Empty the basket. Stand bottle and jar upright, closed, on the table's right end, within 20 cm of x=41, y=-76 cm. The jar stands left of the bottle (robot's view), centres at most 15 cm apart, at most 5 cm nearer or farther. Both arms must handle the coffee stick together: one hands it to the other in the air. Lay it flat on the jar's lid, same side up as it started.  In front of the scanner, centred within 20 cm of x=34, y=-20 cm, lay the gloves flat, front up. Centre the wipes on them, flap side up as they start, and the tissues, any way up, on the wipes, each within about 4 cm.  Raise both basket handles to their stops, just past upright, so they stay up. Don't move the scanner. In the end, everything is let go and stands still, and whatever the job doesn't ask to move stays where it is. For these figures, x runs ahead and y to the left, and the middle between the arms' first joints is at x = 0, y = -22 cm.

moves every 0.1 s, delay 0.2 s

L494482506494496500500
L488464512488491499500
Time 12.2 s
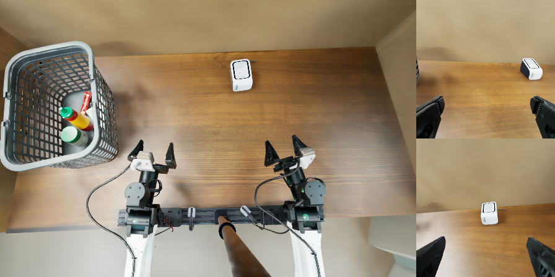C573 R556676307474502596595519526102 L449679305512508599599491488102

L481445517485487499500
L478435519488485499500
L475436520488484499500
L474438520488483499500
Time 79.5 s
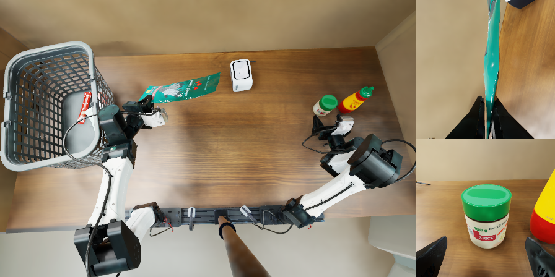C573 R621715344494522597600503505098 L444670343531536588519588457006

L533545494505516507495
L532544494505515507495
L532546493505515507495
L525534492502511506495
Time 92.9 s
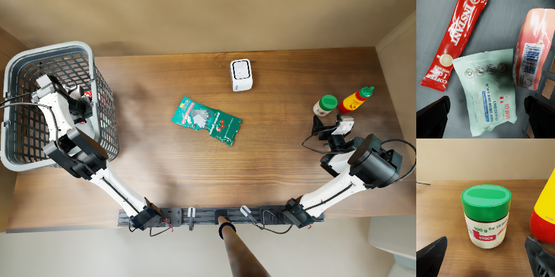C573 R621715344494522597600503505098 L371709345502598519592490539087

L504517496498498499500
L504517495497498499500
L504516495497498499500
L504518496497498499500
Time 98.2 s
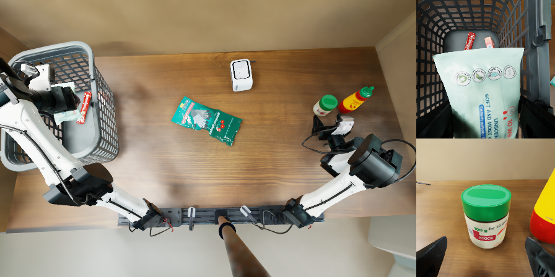C573 R621715344494522597600503505098 L382651330492590543598500519068

L549462501507508508500
L543472500505505507500
L527480497504501505500
L524486498502500504500
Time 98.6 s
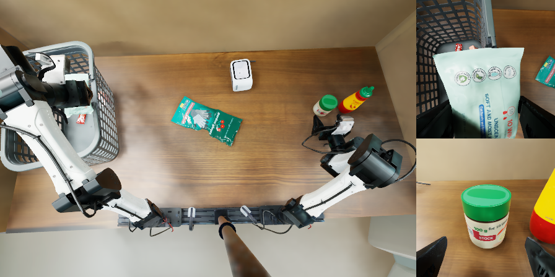C573 R621715344494522597600503505098 L398642333494588548600504507068

L528490500501501504500
L537491502501503504500
L526488499502501503500
L522490498503500503500
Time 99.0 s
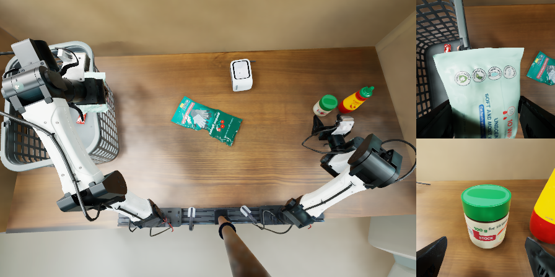C573 R621715344494522597600503505098 L412645335497590544600503499068

L524494499502501503500
L532499500501503503500
L523494500503502503500
L521495499503501502500
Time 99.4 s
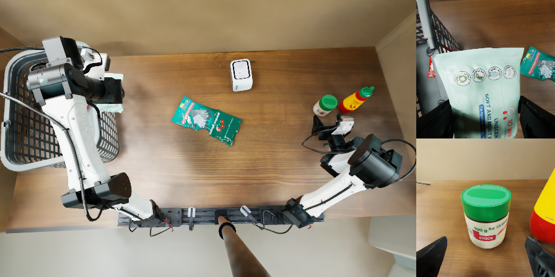C573 R621715344494522597600503505098 L420648337499592540600503496068

L522497499503501502500
L529502500502503502500
L521496500503501502500
L519497500503501502500
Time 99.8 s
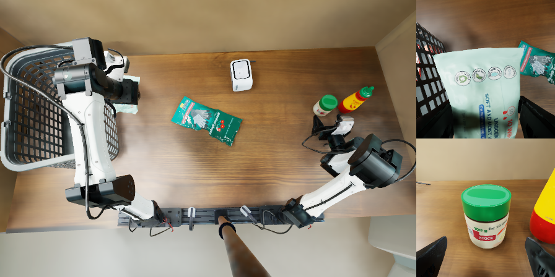C573 R621715344494522597600503505098 L430654338502593536599502490068

L521500502503501502500
L528507502502503501500
L520500501503502501500
L519500500503502501500
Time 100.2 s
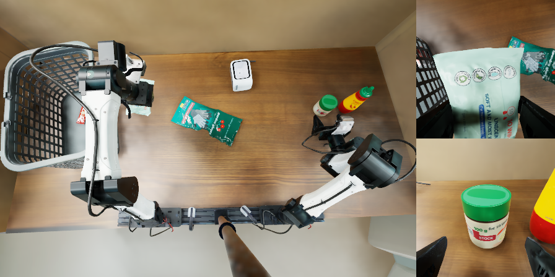C573 R621715344494522597600503505098 L440661339503595532599501485068

L521503503503502501500
L528508503501503501500
L519502502
L519506504501502500500
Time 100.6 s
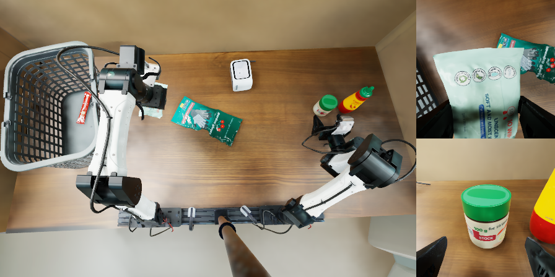C573 R621715344494522597600503505098 L450667339506596529598500479068

L522513506500502500500
L529520506498504500500
L521515505
L520514505499502501500
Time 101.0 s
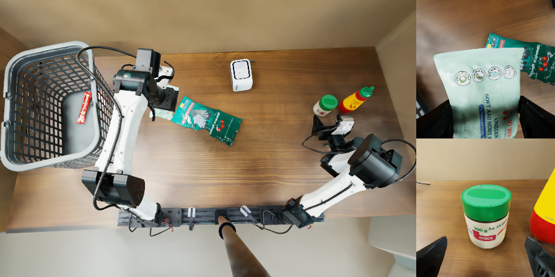C573 R621715344494522597600503505098 L457671340508596527597499475068

L524514506500503500500
L530519506499504500500
L521515505
L521515505498502500500
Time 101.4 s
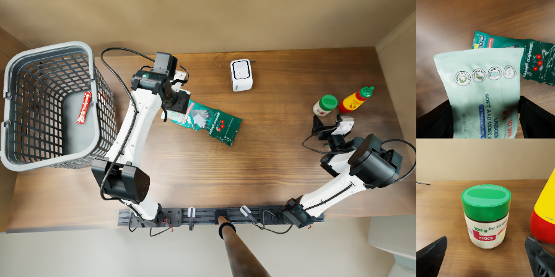C573 R621715344494522597600503505098 L466679341509597523596498470068

L524515506499503499500
L531520507499504499500
L523513505
L522515504499503499500
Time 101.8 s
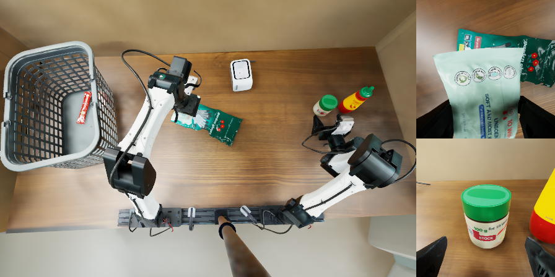C573 R621715344494522597600503505098 L476688341510598518594497466068

L524518505499503499500
L530524506498504498500
L524517504498503498500
L521518504499502498500
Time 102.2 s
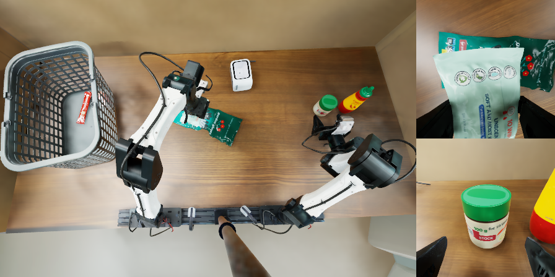C573 R621715344494522597600503505098 L482694342510598514593496462068

L520520507501502498500
L521526506500503498500
L516523501498502499500
L510520502
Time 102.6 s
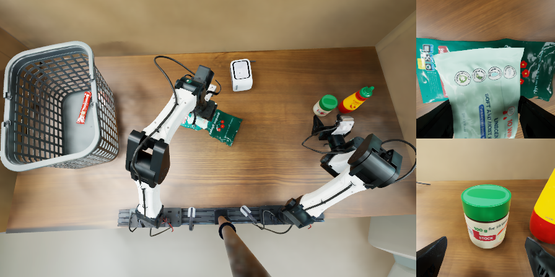C573 R621715344494522597600503505098 L490705343511599512591494459068

L506516504
L504515504
L503514502
L503511503
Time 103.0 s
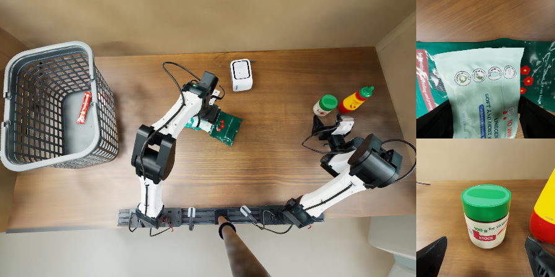C573 R621715344494522597600503505098 L491711342512599510591494458068

L503508504
L503506504
L503505504
L503505504
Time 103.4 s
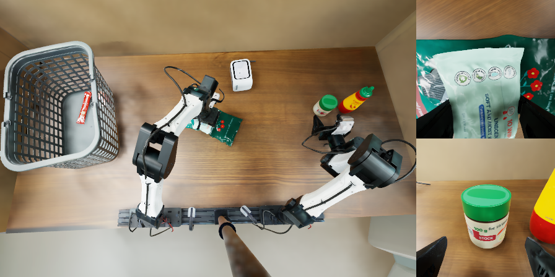C573 R621715344494522597600503505098 L491717342511599510591494458068

L503506504
L503504504
L503501504
L504498505
